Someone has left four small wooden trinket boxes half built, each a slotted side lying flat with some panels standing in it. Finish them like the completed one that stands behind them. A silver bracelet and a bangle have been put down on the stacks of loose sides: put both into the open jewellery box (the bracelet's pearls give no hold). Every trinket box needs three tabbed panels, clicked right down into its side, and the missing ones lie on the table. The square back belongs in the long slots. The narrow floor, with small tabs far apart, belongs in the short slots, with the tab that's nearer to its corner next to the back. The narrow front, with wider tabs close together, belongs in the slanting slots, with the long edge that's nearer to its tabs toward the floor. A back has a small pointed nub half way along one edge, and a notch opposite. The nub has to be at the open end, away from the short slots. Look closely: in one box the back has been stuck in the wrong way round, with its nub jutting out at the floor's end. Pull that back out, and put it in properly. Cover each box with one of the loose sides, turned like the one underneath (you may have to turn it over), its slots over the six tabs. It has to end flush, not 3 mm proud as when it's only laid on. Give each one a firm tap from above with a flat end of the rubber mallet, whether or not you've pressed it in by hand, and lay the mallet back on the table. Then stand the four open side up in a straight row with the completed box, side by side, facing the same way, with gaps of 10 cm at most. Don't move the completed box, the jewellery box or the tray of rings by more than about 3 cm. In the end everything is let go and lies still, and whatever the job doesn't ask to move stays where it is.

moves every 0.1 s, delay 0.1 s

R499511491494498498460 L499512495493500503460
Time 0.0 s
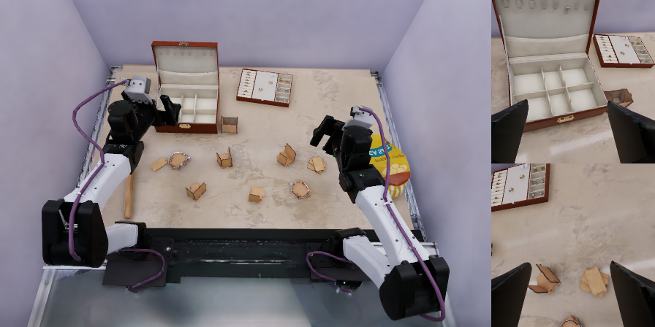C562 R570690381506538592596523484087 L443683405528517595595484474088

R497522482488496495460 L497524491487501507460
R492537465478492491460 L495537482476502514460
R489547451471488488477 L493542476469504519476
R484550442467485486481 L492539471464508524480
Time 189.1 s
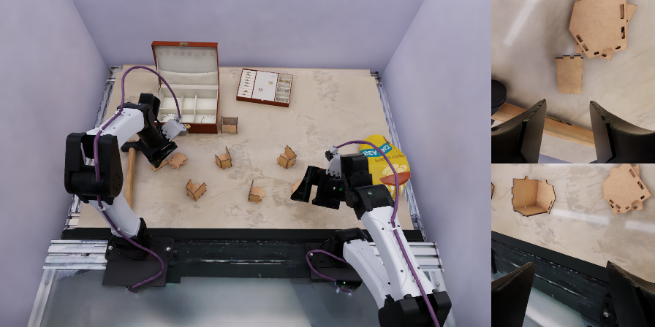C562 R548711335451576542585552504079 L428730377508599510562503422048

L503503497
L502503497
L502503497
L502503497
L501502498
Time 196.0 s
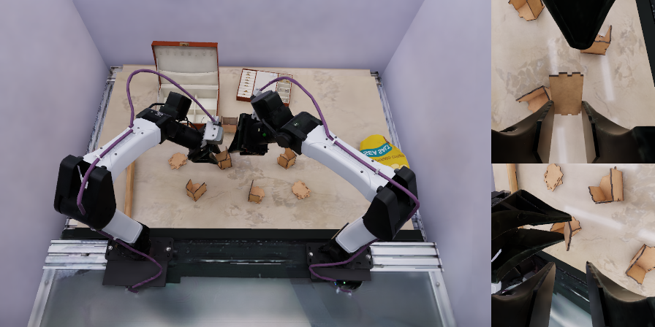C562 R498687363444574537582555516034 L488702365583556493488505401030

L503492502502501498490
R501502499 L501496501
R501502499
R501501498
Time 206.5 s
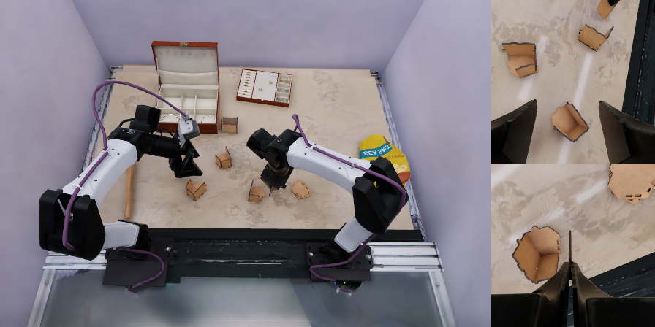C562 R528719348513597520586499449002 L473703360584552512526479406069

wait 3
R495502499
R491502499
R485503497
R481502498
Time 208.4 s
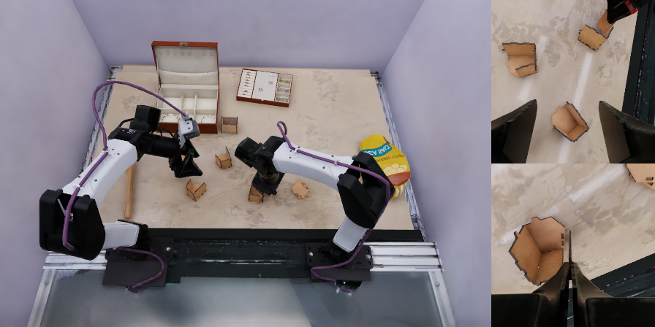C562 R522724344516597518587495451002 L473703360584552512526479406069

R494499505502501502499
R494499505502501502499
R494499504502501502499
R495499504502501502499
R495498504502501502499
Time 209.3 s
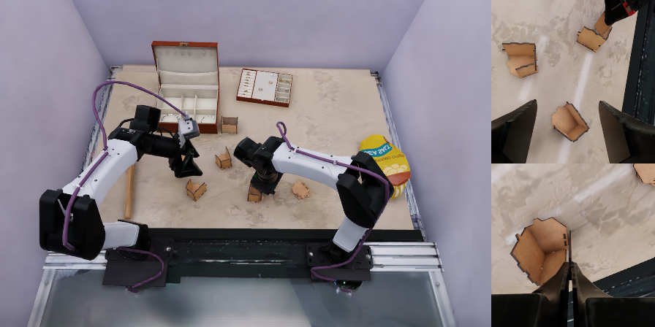C562 R521725345515597519586497450002 L473703360584552512526479406069

R498498501
R499498501
R499498501
R499498501
R499498501
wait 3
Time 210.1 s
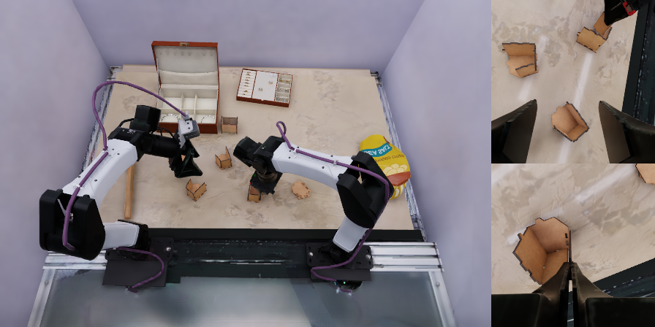C562 R521724345514597520586498450002 L473703360584552512526479406069

hold
R500499500
R500498500
R500498500
hold
R504500497499499500499
R507500496499498499499
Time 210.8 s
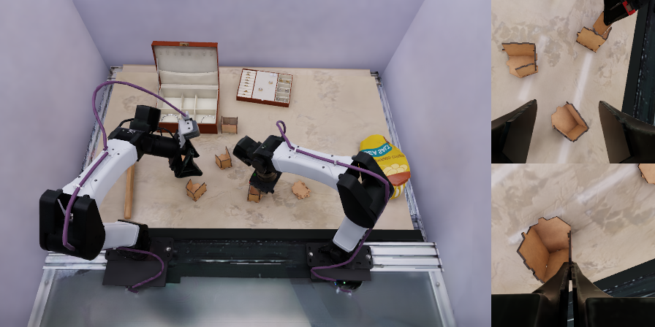C562 R520724346513597520586499450002 L473703360584552512526479406069

R506499497499496499499
R505499499499495500499
R503499500499494500499
R501500501499494500499
R499500501499495500499
R497501502499496500499
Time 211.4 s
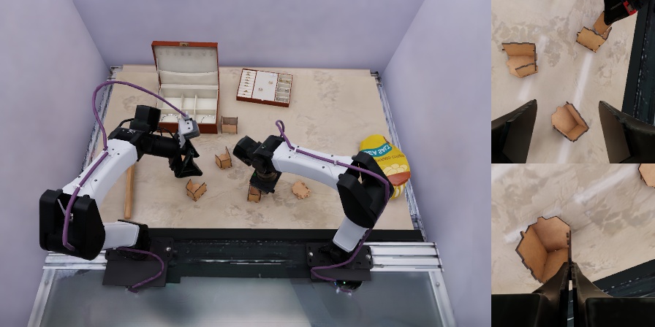C562 R520724346513597520588498453002 L473703360584552512526479406069

R497501502499497501499
R498502502
R499503501
R499503500
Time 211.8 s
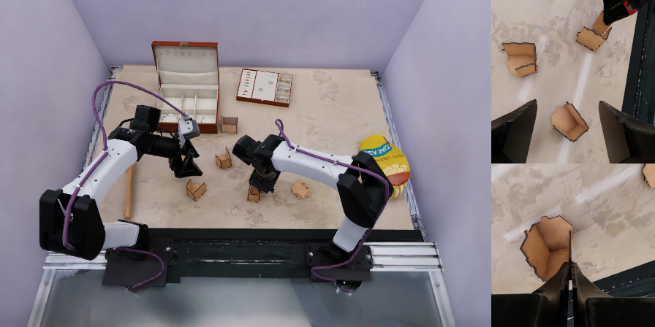C562 R520723346513597521589498454002 L473703360584552512526479406069

R500503500
R500503500
R499503500
R500502499
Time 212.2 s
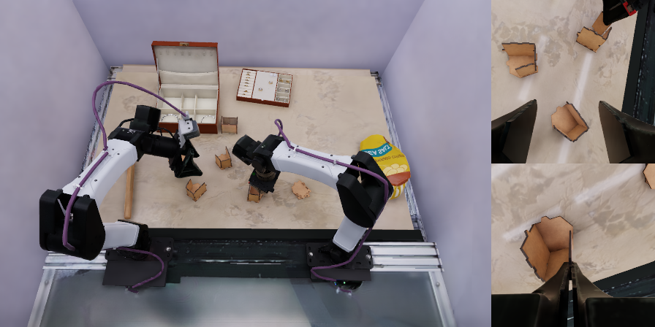C562 R520724346512597521589498455002 L473703360584552512526479406069

hold
hold
hold
hold
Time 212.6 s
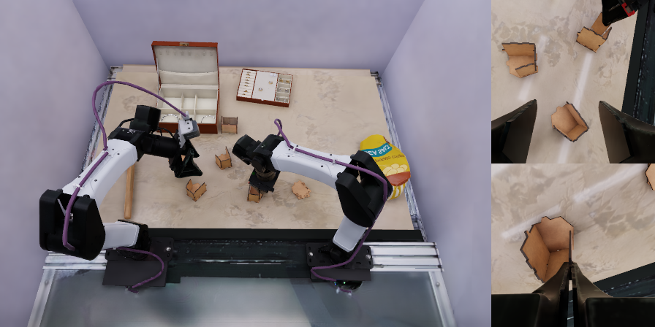C562 R520724347512597520590498456002 L473703360584552512526479406069

hold
R501501499
R501502499
R501503499
R502504499
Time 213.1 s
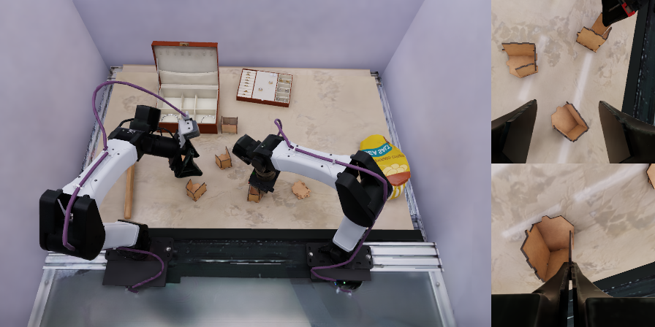C562 R519724346512597520590498456002 L473703360584552512526479406069

R502505498
R503506498
R504507497
R504508497
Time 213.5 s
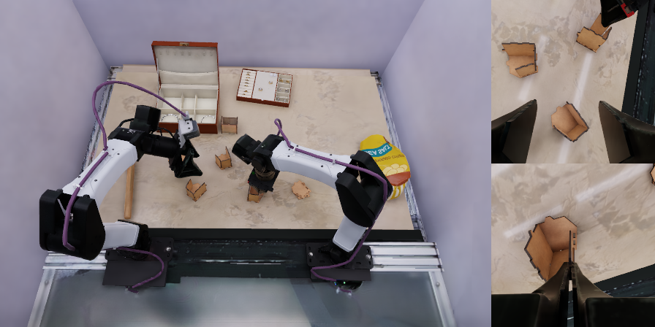C562 R519724347511597521590500456002 L473703360584552512526479406069

R504509496
R504508497
R505508496
R505507496
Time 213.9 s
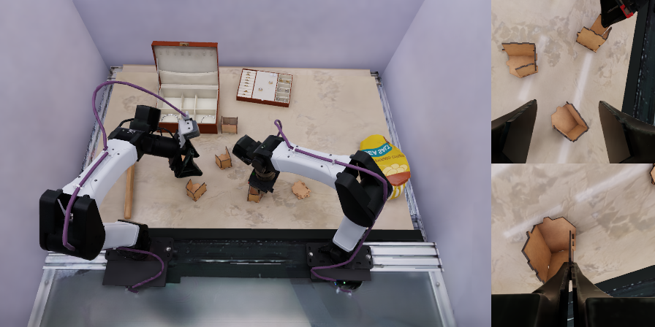C562 R519725347511597521590499456002 L473703360584552512526479406069

R505507497
R504506497
R504506497
R504506497
R503505498
R503504498
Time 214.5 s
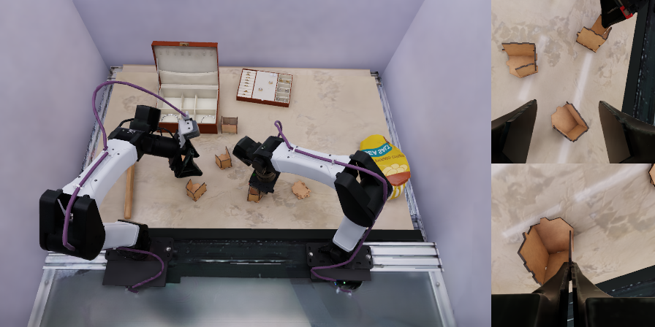C562 R519725346511597520590499456002 L473703360584552512526479406069

R503504498
R509513493496501496499
R515523487493500492499
R522532481490500489499
R529541475487500485499
R534547470485500483499
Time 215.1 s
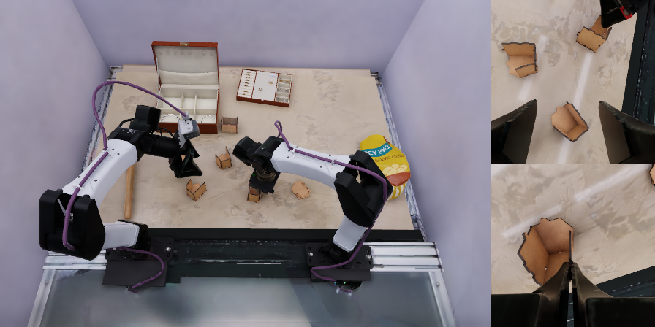C562 R519726346511597520590499456002 L473703360584552512526479406069

R539552465483500480499
R542553463482500480499
R500500500500500500499
R500500500500500500499
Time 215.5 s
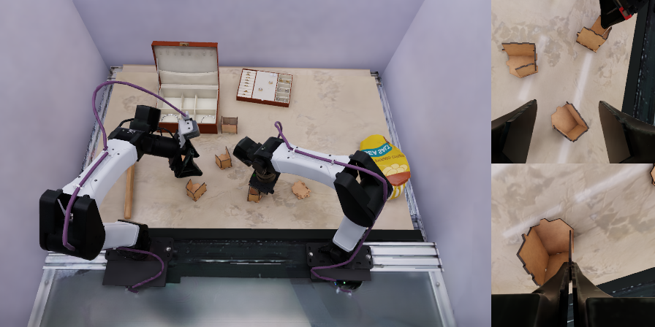C562 R519726346511597520590499456003 L473703360584552512526479406069

R498492501
R501496499
R501495499
R501495499
R502493498
R503490498499501498499
R502489498
R500488499
R499488500
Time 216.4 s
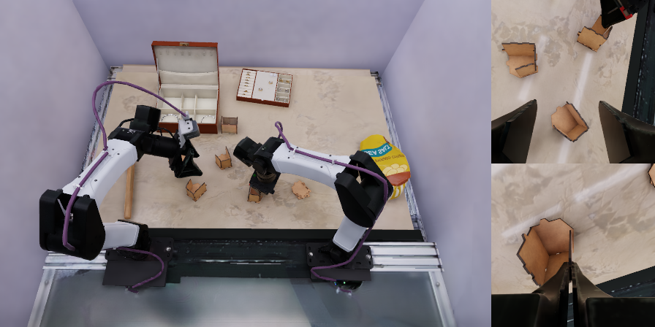C562 R520726346512597520590498456003 L473703360584552512526479406069

R497489502
R497489502
R497490502
R497490503
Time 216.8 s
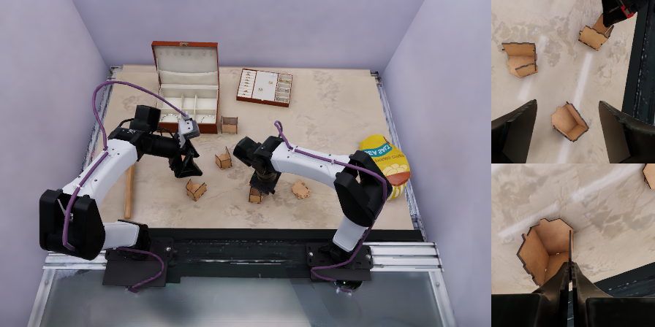C562 R521726345513597519590496456003 L473703360584552512526479406069

R496490503
R496491503
R498494501
R500498500
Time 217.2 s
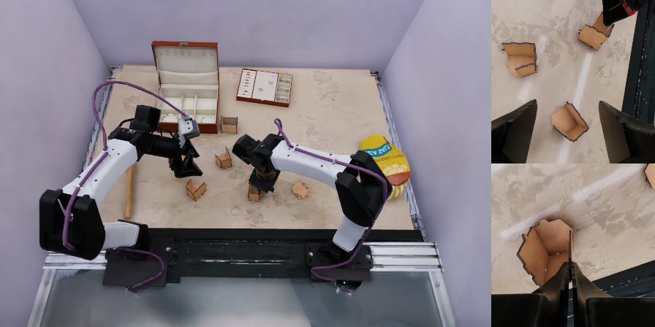C562 R520723346512597519590498456003 L473703360584552512526479406069

hold
hold
hold
hold
